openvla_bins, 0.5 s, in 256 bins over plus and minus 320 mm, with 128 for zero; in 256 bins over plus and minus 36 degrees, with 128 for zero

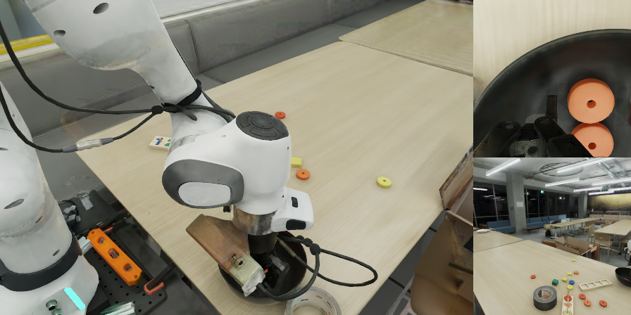R 33 227 645, 0 80 61, -67 -45 59, 54. Camera 602, 0 -79 -61

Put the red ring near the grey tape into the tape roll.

117 91 125 128 128 128 166
